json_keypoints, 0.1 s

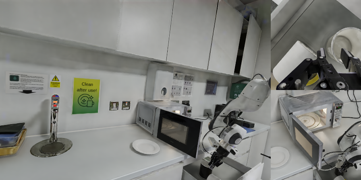R 339 11 -86, 28 27 -92, 65 -76 -2, 36. Camera -116 964 474, 86 -51 -9, -50 -86 11
{"arm": {"points": [305.7, -20.4, 24.5, 321.1, 32.8, -85.6, 357.7, -10.0, -86.8]}}

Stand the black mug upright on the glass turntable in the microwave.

{"arm": {"points": [316.0, -14.8, 14.4, 333.8, 38.0, -95.5, 370.3, -4.5, -95.8]}}
